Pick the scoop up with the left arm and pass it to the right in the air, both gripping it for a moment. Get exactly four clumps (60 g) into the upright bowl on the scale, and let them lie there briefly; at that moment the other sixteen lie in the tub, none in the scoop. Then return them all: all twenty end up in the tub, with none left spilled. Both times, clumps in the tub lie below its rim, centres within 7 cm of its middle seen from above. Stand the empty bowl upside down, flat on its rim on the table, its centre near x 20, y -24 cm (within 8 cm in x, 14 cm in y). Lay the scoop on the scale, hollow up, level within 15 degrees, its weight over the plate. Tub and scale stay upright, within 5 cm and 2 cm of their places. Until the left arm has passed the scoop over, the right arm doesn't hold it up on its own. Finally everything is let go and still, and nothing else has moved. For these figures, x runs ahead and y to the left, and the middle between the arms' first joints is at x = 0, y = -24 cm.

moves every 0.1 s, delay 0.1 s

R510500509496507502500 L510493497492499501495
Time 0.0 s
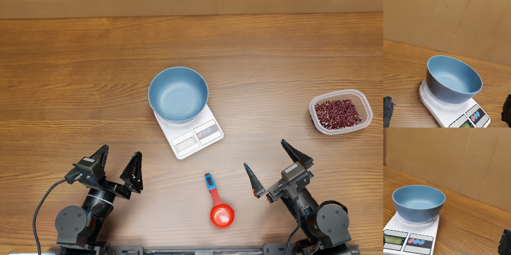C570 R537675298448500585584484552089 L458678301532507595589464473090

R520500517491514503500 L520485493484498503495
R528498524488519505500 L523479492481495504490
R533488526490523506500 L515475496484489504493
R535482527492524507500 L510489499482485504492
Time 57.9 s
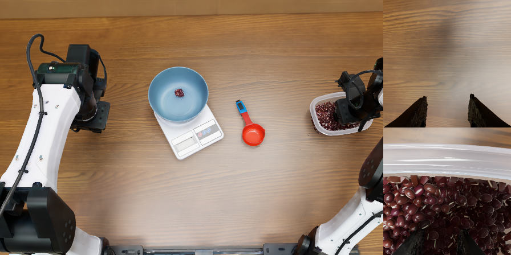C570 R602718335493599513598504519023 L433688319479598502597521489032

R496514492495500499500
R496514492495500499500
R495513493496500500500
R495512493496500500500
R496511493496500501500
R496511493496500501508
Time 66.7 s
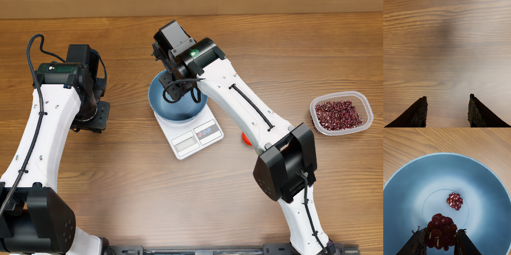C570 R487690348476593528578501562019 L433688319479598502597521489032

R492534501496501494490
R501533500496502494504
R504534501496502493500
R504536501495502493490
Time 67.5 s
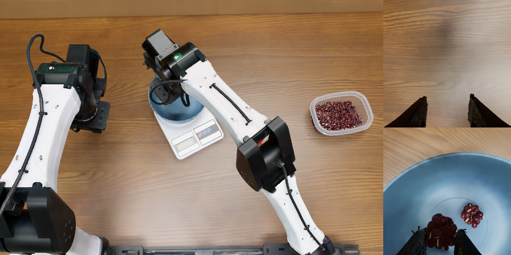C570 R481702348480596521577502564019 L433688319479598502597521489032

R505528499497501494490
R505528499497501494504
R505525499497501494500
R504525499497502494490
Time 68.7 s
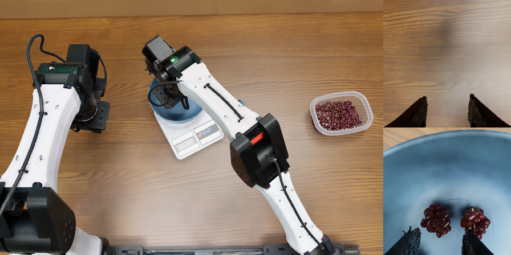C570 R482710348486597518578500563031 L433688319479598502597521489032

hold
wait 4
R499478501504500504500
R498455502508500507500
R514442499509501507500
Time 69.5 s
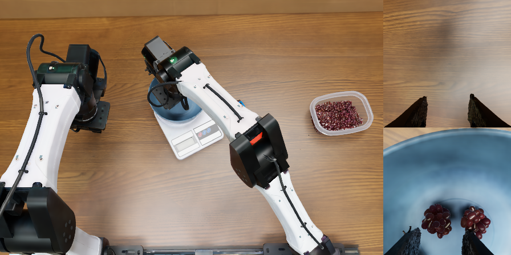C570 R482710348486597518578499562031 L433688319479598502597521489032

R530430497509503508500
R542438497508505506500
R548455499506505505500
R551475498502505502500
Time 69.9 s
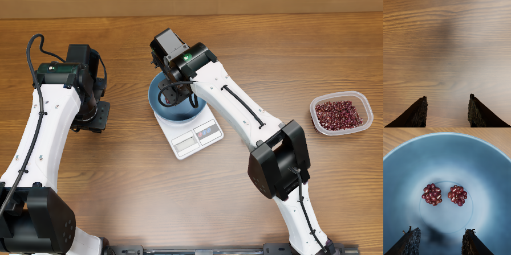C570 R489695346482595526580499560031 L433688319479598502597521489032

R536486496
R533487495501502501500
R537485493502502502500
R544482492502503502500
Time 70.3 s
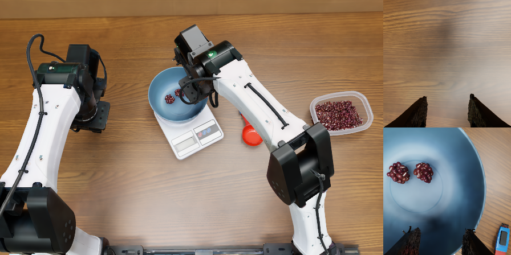C570 R501695345485596525583499555031 L433688319479598502597521489032

R535480496503502503500
R533483496503501503500
R535488493502501503500
R542490490501502502500
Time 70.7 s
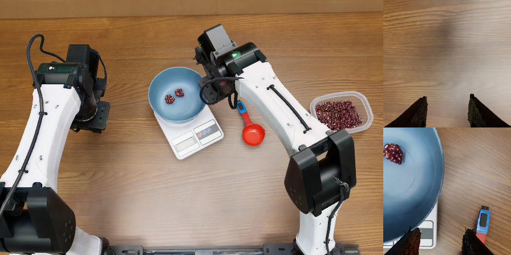C570 R513694344487596526586498551031 L433688319479598502597521489032

R532487494502501503500
R532486494503501503495
R534489492503501503495
R542491490502502502500
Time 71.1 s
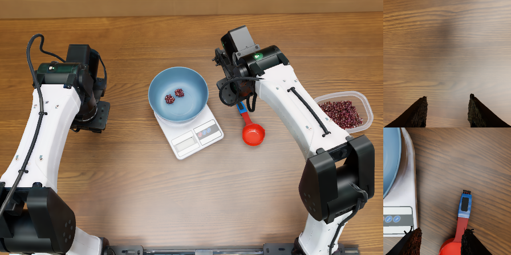C570 R525694343489596525588498547028 L433688319479598502597521489032

R531489493502501502500
R530489493502501503500
R534491491502501503500
R541492490502501503500
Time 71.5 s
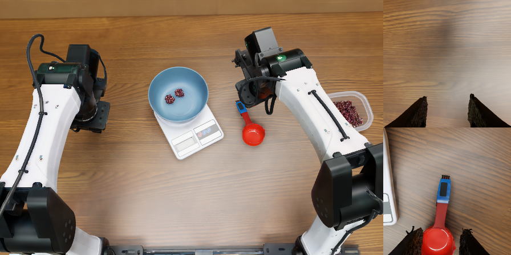C570 R536695342491596525590498543027 L433688319479598502597521489032

R531490493503501502500
R529491492503500502500
R532492491502500502500
R539493490502501502500
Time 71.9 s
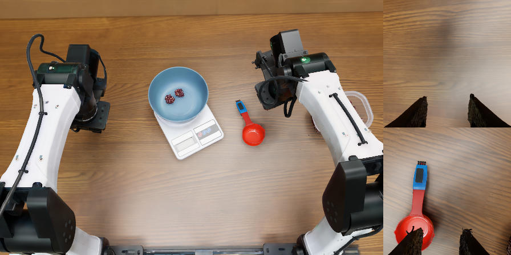C570 R548695340492597524592498539027 L433688319479598502597521489032

R530492492503501502500
R529493490503500502500
R531493490503500502500
R538494490502501502500
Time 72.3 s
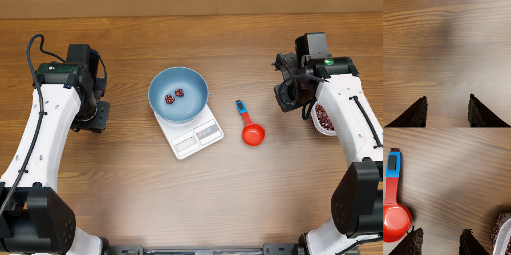C570 R559696339494597524594497535027 L433688319479598502597521489032

R529493492503500502500
R528493491503500502494
R530494490502500502494
R538493490502501501500
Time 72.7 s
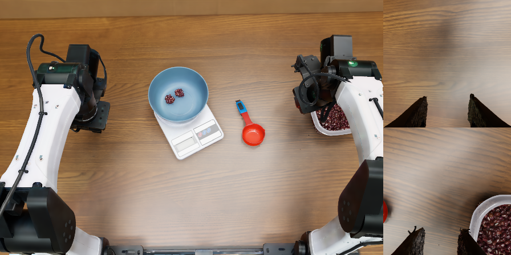C570 R571696337495597523595497531023 L433688319479598502597521489032

R527493491
R526494490502500501500
R530495490502500502500
R535496490502501502500
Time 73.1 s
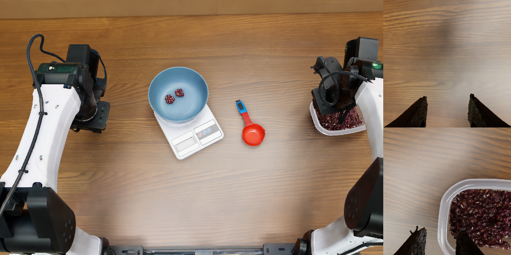C570 R582696336497597524596497527021 L433688319479598502597521489032

R528497491
R520497494501499502500
R517498496501499502500
R518498497
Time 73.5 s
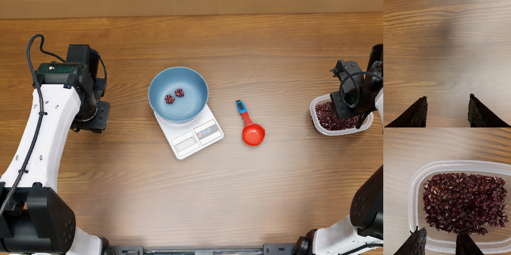C570 R592696333498597523597496523021 L433688319479598502597521489032

R517497499
R513496499503499502500
R510495500503499502500
R509496500
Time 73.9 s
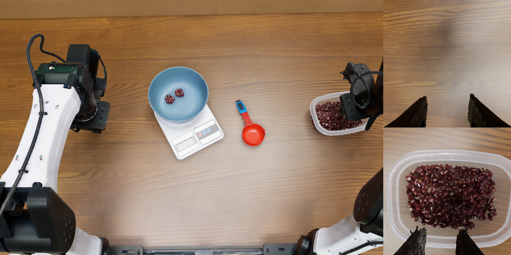C570 R598697332499597523598496522021 L433688319479598502597521489032

R509496501502499502500
R509496501
R508496501502500501500
R505495500
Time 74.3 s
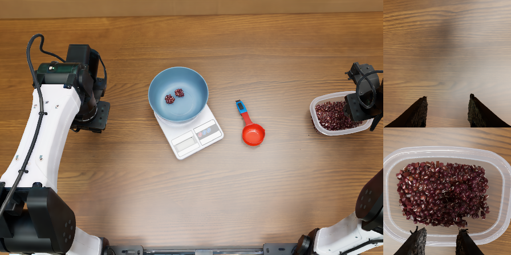C570 R601697332499597523598496521021 L433688319479598502597521489032

R503495500503499502500
R503495501503499502500
R502495501502499502500
R501495501502499502500
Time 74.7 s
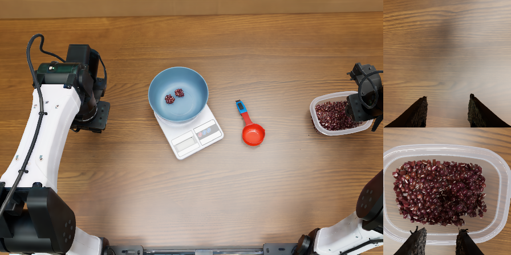C570 R602697332499597523598496521021 L433688319479598502597521489032

R500495501503499502500
R500496501
R500496501
R499496501
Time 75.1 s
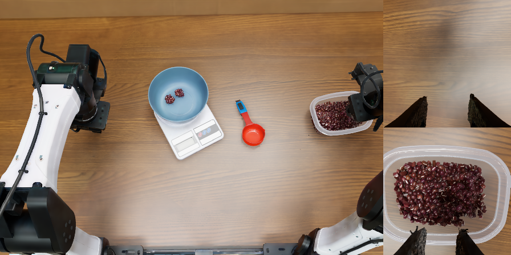C570 R602697332497597523598498521021 L433688319479598502597521489032

R500497500
R500497500
R501497500
R500497500
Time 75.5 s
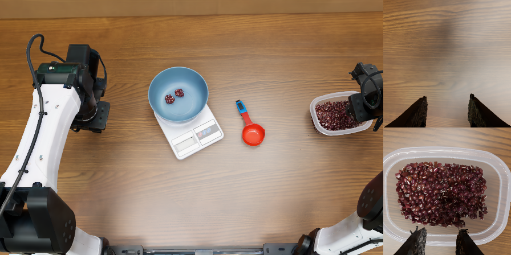C570 R602697332496597524598498522021 L433688319479598502597521489032

R500497500
R500497500
R500498499
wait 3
R500502498
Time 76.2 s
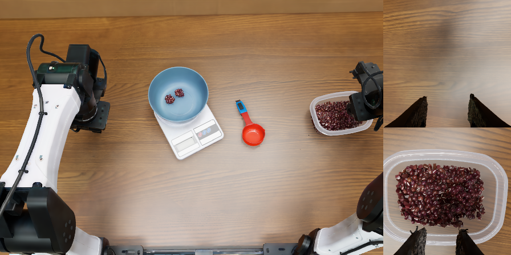C570 R602696332497597525598497522021 L433688319479598502597521489032

R500502498
R496506512504499498500
R492511525509498496500
R490522521504499498500
R486533511
R491544501491501503500
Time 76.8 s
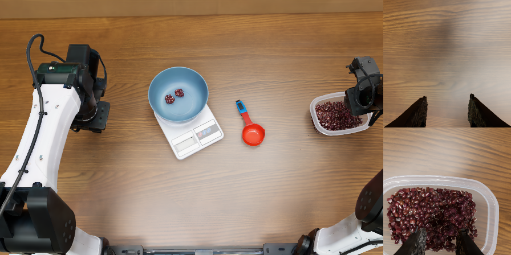C570 R601697339501593536597491523021 L433688319479598502597521489032

R493556493485501504500
R494559489483501505500
R494556489484501505500
R494550489485501504500
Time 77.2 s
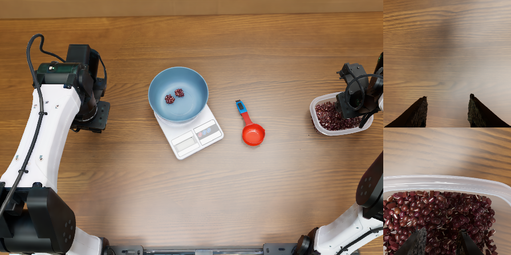C570 R600710339497596527597497523021 L433688319479598502597521489032

R493547488486500504500
R494534491490500502500
R495524493492500501500
R495520493493500501500
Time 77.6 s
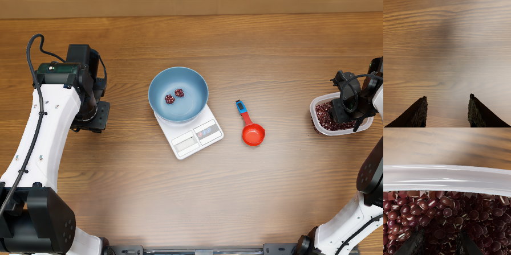C570 R599718337494598520597502523021 L433688319479598502597521489032

R496519493493500501500
R496518494494500501500
R496518494494500501500
R496515494494500500500
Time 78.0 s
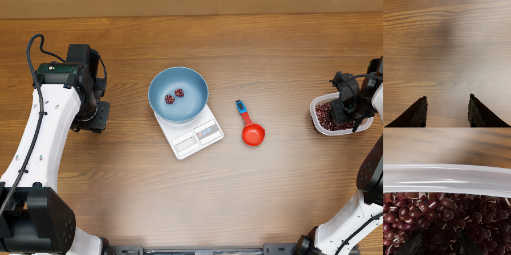C570 R599720337493598518597503523021 L433688319479598502597521489032

R498511495496500500500
R499507497
R499506497498500500509
R499506497498500500509
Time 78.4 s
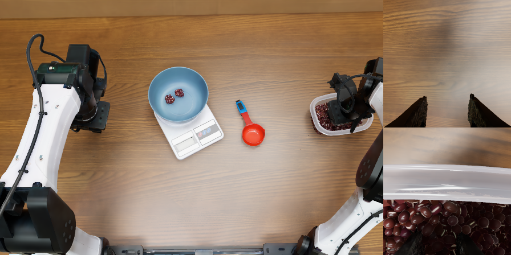C570 R599721337493598517597503523023 L433688319479598502597521489032

R498505496498500501506
R496505496
R496505496
R496505496
R496502497
R497499498500499501500
R497499498500499501482
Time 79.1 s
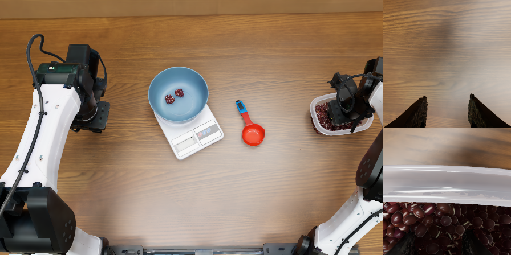C570 R600721337495598517597501522030 L433688319479598502597521489032

R497499498500499501482
R499499498500500500490
R500499498500500500492
R500499498500500500492
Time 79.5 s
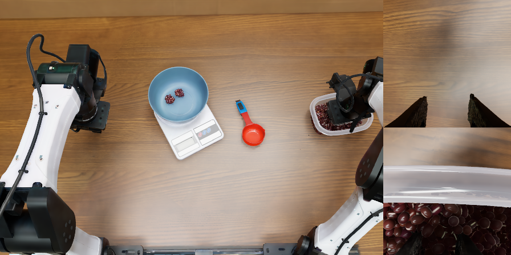C570 R598721337493598516597503523020 L433688319479598502597521489032

R500499498500500500492
R501487501504500499490
R502474503507500498490
R502462505510500496490
R504452510513500495490
R503443511515500495490
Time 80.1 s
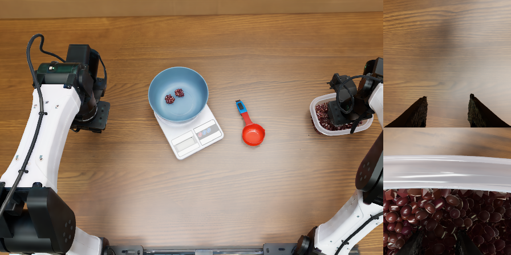C570 R599720336495598517597501523020 L433688319479598502597521489032

R503439510515500495490
R499443499510501497490
R495448490506501499490
R494451486503502500490
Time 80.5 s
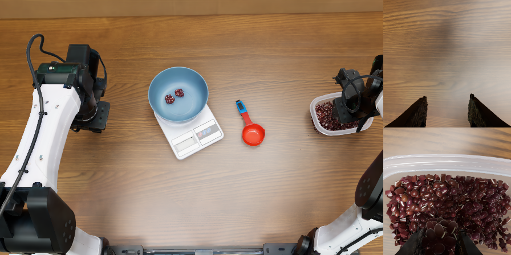C570 R598709334497598521597498523020 L433688319479598502597521489032

R494452485503502500490
R498458497507502498490
R503463509510502497490
R504469513511501497490
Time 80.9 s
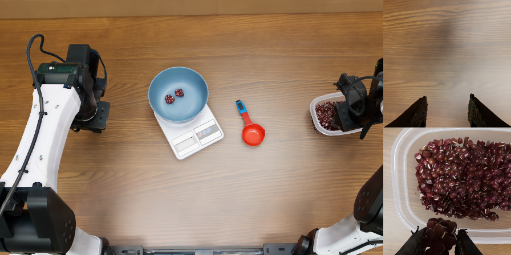C570 R595703326494599514598503522020 L433688319479598502597521489032

R504472513510501497490
R504472512510501497490
R504472512510501497490
R504474512509500497490
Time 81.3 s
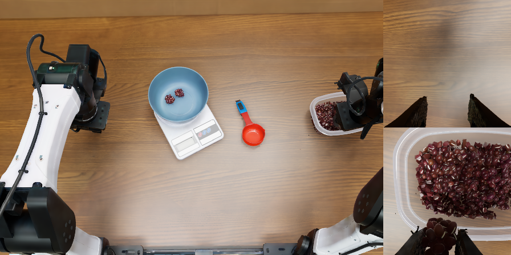C570 R595701326495599516598501521020 L433688319479598502597521489032

R503483509506500498490
R501494504
hold
hold
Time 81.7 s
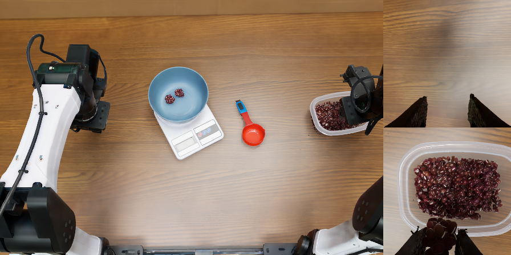C570 R596695329498597523598498521020 L433688319479598502597521489032

hold
R485499502500498501490
R471498504501497501490
R460496506501496502490
R457495504501496502490
R458497502500497502490
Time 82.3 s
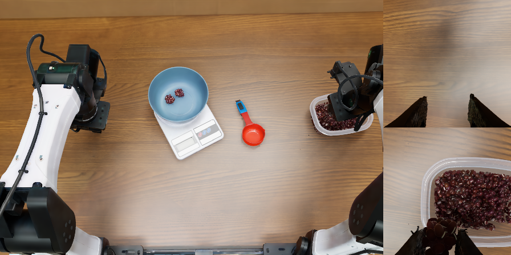C570 R588694331496597524597498525020 L433688319479598502597521489032

R458499501500497502490
R459499500500497501490
R460499500500498501490
R460499501499498501490
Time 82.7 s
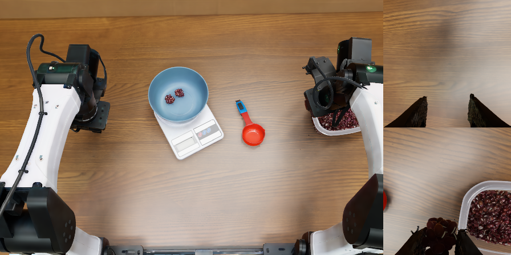C570 R572692334492596526595499532020 L433688319479598502597521489032

R461499502500498501490
R461498504500498501490
R461497506501498500490
R461497508501498500490
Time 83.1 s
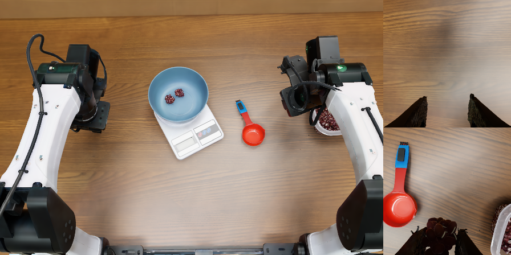C570 R559691334490596525593500536020 L433688319479598502597521489032

R461501507500498500490
R462505508499498500490
R462509508498498500490
R461511508498498500490
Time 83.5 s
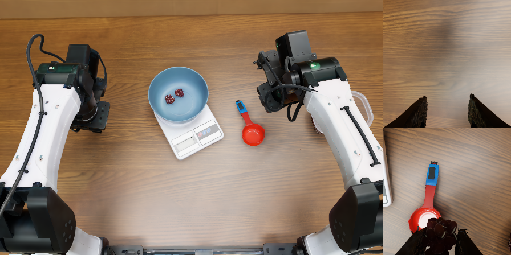C570 R543687337486595528591500542020 L433688319479598502597521489032

R461510509499498500490
R461510509499497499490
R461511509499497499490
R461513508499497499490
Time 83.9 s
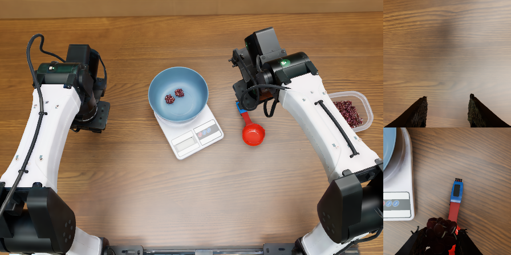C570 R529687339484594529588501547020 L433688319479598502597521489032

R461514508499497499490
R460514508499497499490
R460514509499497499490
R460514509499497499490
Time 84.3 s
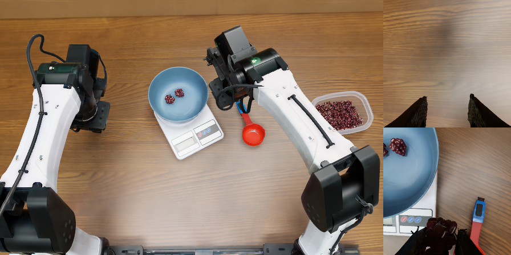C570 R517688341481594529586502551020 L433688319479598502597521489032

R461515508499497499490
R461516507499497498490
R461517506499497498490
R463522506498497497490
